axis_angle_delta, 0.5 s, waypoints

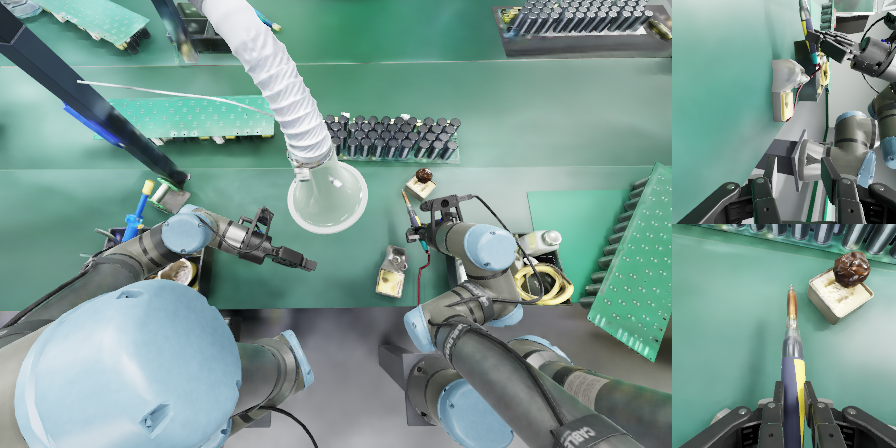R 410 -231 77, 44 11 -89, 23 -97 -1, 21. L 296 70 116, -27 -90 -34, -11 -32 94, 46. Camera 164 3 807, 34 0 -94, -1 -100 0

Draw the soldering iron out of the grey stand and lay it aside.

right position: 2.8 0.4 -5.0; rotation: 0.15 -0.72 0.68 7.3; gripper: 0.0
left position: -1.1 -7.6 -0.2; rotation: -0.79 0.54 -0.28 2.0; gripper: 4.1
